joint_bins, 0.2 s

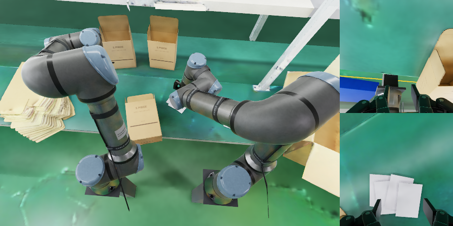R joints -53 -100 -122 -43 93 63, 466 -78 72, 5 11 -99, -44 -89 -12, 71. L joints -67 -114 -93 -108 96 5, 415 343 118, -68 -18 -71, 26 -97 0, 40. Camera -120 -22 955, 47 1 -88, 7 -100 2

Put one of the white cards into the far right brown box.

128 128 128 129 128 128 215 128 128 128 128 128 128 117
